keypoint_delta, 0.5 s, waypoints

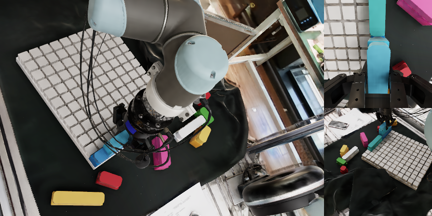R 184 652 221, -1 100 -1, 65 0 -76, 32. Camera 768, 37 83 42, 91 -41 0

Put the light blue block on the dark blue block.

R499512500521500476480500524
